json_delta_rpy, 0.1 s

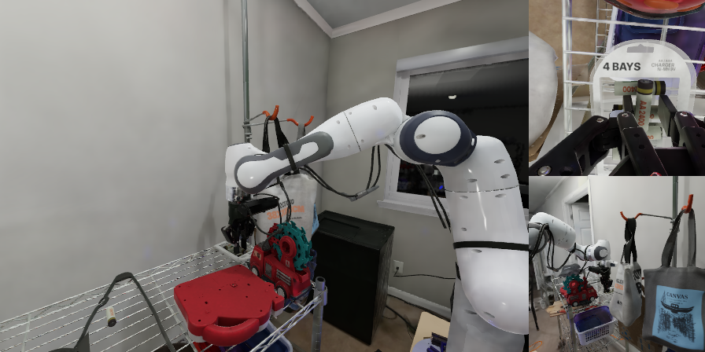R 585 223 26, -1 1 -100, -3 100 1, 28. Camera 59 636 385, 70 -70 -17, -71 -71 0

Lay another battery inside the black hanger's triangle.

{"arm": {"grip": 0.00}}
